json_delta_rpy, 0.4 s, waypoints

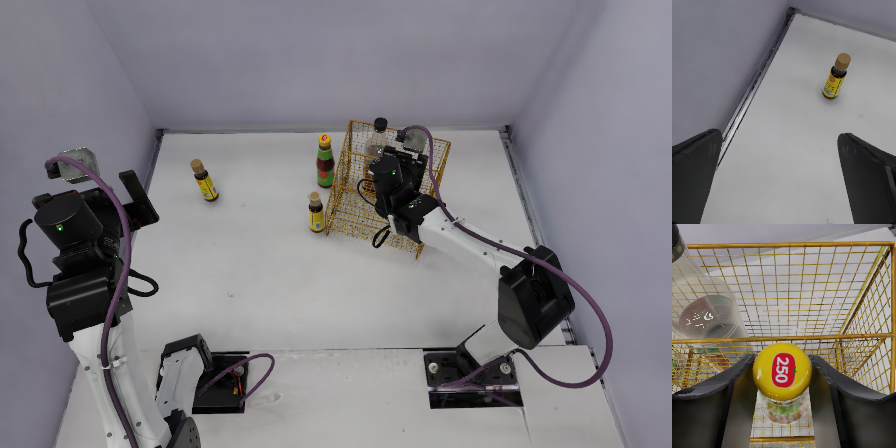R 413 -163 229, 91 -31 -25, -33 -94 -1, 34. L 222 392 377, 90 35 -27, 36 -93 0, 84. Camera -168 2 950, 51 -1 -86, -1 -100 0

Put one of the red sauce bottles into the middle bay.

{"right": {"position": {"x": -0.4, "y": -7.0, "z": -14.6}, "rotation": {"roll": -2.0, "pitch": 2.2, "yaw": -1.6}, "grip": 0.00}, "left": {"position": {"x": 0.0, "y": 0.2, "z": -0.2}, "rotation": {"roll": 0.1, "pitch": 0.1, "yaw": 0.0}}}
